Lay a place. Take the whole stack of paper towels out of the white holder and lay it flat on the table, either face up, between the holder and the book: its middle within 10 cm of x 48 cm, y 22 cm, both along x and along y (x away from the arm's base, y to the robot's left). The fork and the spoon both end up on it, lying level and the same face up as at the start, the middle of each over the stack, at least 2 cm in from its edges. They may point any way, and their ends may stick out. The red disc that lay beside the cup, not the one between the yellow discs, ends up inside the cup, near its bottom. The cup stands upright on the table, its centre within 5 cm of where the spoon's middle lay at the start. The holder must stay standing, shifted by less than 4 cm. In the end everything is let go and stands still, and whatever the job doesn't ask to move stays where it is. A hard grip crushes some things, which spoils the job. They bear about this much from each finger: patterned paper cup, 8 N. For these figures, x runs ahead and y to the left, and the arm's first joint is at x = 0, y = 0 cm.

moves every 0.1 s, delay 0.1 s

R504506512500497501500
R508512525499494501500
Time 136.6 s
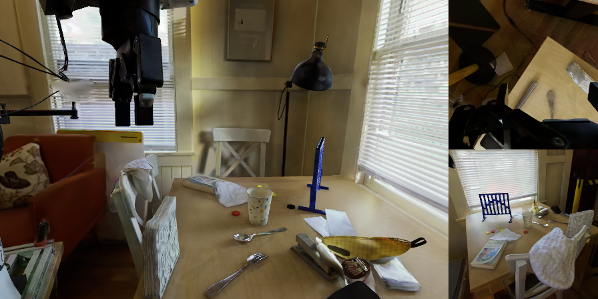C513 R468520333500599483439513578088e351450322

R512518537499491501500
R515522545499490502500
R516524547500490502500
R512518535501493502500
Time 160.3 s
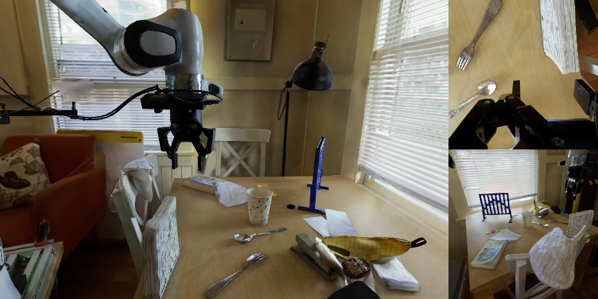C513 R477553394502600498402502520062e383440337

R468486480502495502500
R470492483502495502500
R472497485502495502500
R475498488502495502500
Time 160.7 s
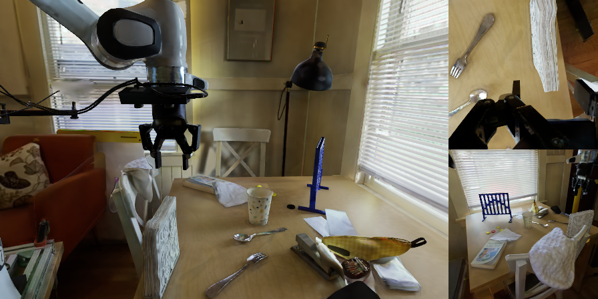C513 R469551386502600498401502516062e372442331

R481496493502496502500
R487498497502497502500
R491499500502498502500
R494501502502498502500
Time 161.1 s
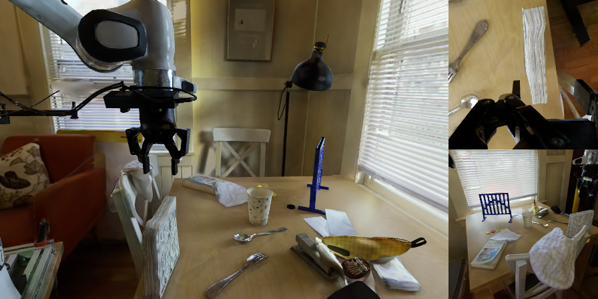C513 R464552383502600498401502513062e366443327

R496502504502498502500
R498503505502498502500
R500503505503498501500
R501503506503498500500
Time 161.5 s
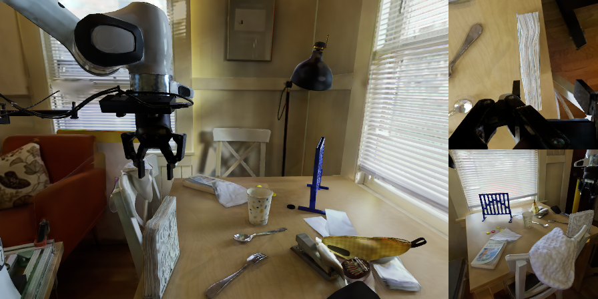C513 R462555381500600498401500511062e366443327

R502501507503498500500
R503498507
R504495508
R505494508
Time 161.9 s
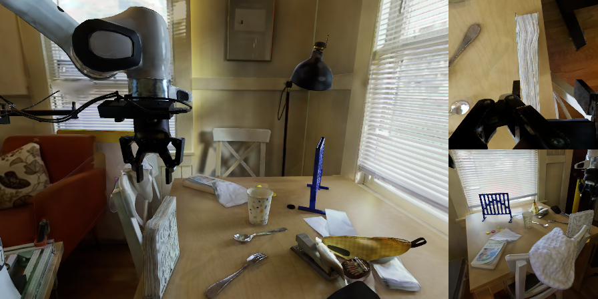C513 R461557381500600498400500510062e366443327

R505494508
R505494508
R504494507
R503495506
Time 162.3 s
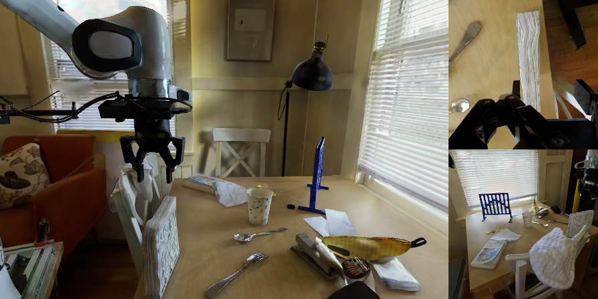C513 R462556382501600499400501509062e366443327

R503496504
R502498502
hold
hold
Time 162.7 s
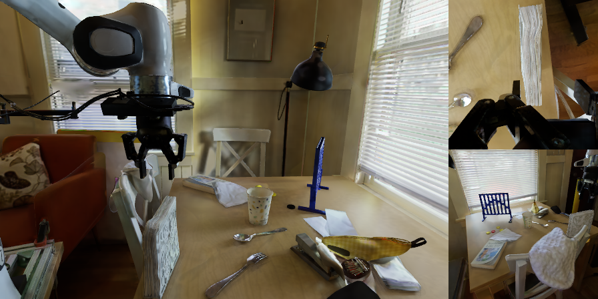C513 R463555383501600501400501509062e366443327

R499502499
R499502499
hold
hold
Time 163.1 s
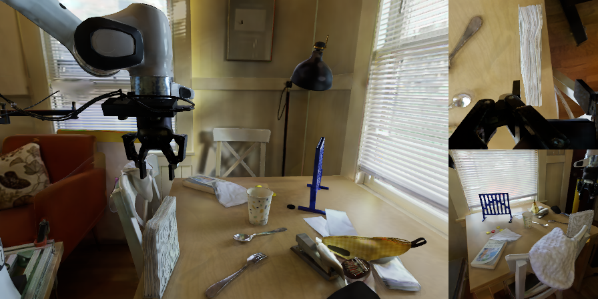C513 R463555383501600501400500509062e366443327

hold
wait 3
R502513497
R504526495499499500500
R505527495
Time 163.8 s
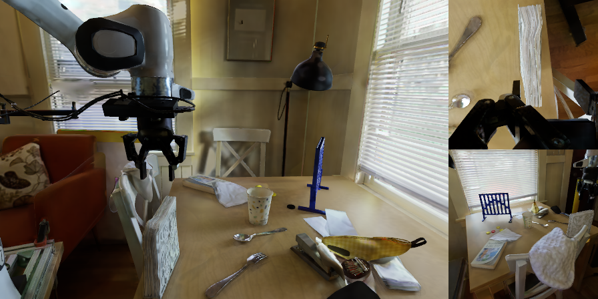C513 R463556383500600500400500509062e368443328

R507532496500498499500
R508532496
R509530496501498498500
R508527495501498498500
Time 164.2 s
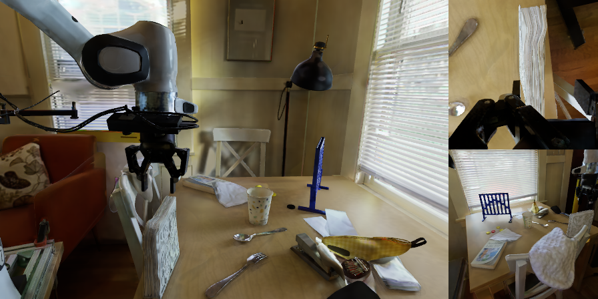C513 R463564382498600500400498508062e373441330

R507521496501498497500
R506518497500498497500
R504515497500499497500
R504514497500499497500
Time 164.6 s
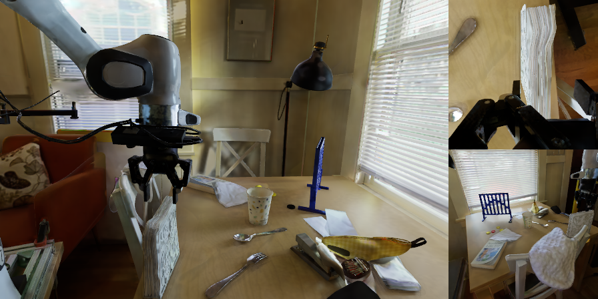C513 R464569382497600500400497507062e378440333

R504514497500499497500
R504514497500499496500
R503514497500499496500
R503511496500499496500
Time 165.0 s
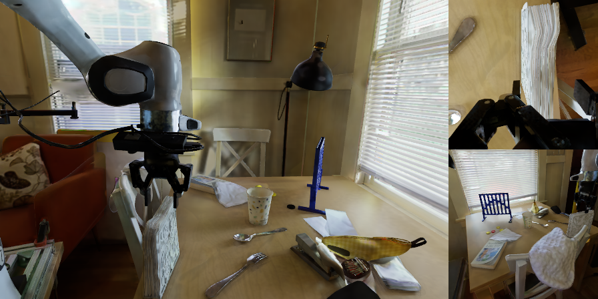C513 R465572382497600500400497507062e380440334

R503508496500499497500
R503506496500499497500
R503504497500499496500
R504504497500499496500
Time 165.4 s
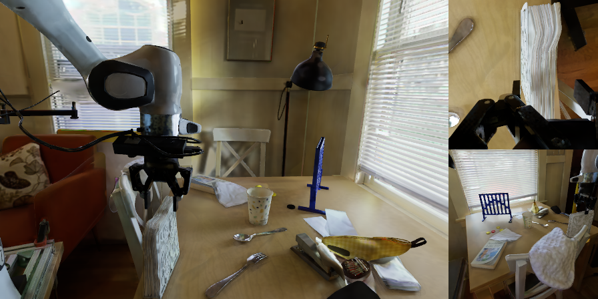C513 R464574382497600500400497507062e381440335

R504504497500499496500
R502504496500499497500
R501503496
R501501497
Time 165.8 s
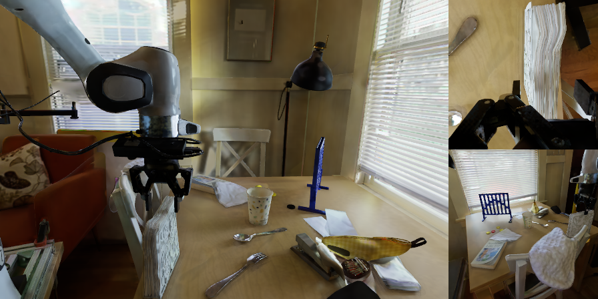C513 R465575381499600500400499507062e381440335

hold
hold
hold
hold
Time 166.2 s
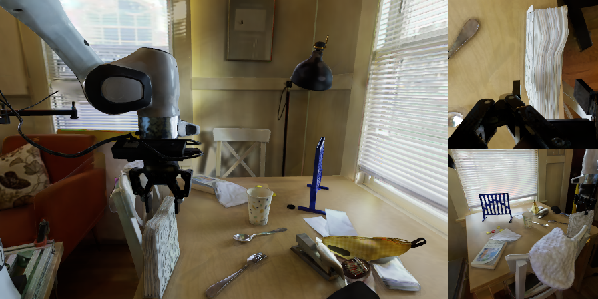C513 R465575381500600500400500506062e382440335

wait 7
R499500501500500500460
R499500500500500500460
R498500500500500500460
R498500500500500500460
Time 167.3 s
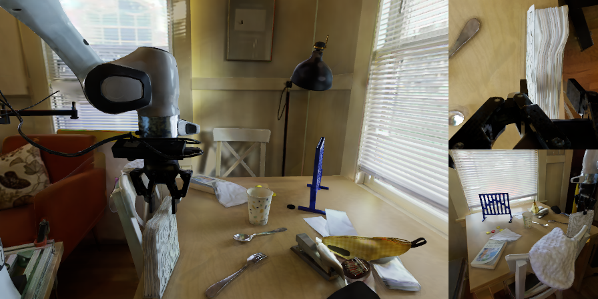C513 R466575381500600500400500506043e381440334

R498500500500500500463
R498500500500500500473
R498500500500500500482
R499500501500500500483
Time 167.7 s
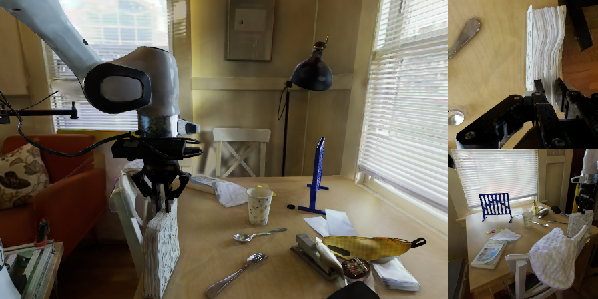C513 R465574381500600500400500506018e381440334

R499500501500500501483
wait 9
R501494510
R502488519
R503488534
R504490545
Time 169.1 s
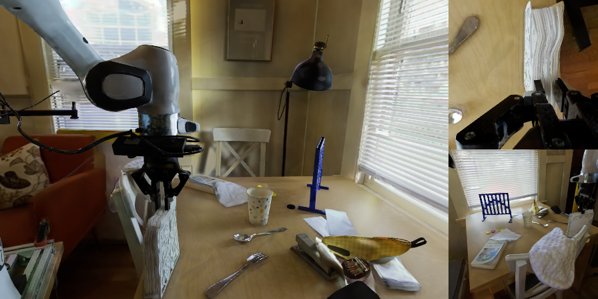C513 R465573383500600500400500506018e381440334

R503495545
R503499548
R504501550
R505502550
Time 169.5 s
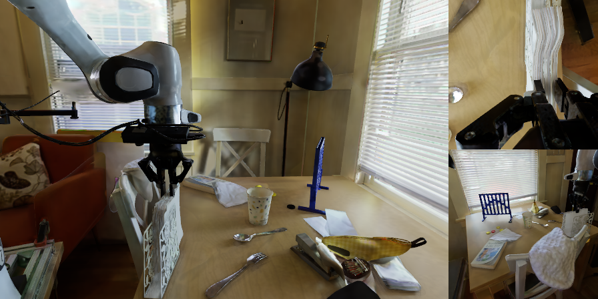C513 R466570395501600500400501505018e384440337

R505502552
R505502554
R504502552
R504502554500502503490
